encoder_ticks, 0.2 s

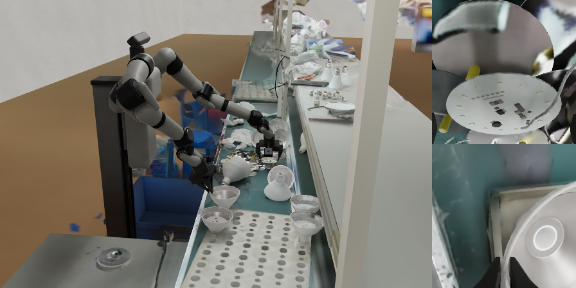R joints -56 76 -94 -125 12 35 -7, 307 -223 123, 35 12 -93, 93 -18 33, 6. L joints -36 24 -27 -46 -56 1 -65, 547 356 37, 5 20 -98, -100 5 -4, 89. Camera 482 -1755 879, -9 93 -34, 100 10 0
1414,2908,982,626,2184,2447,1970,6,1634,2320,1736,1520,1410,2060,1308,89

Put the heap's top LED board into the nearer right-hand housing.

1414,2908,982,626,2184,2447,1970,0,1639,2296,1776,1551,1373,2040,1323,90
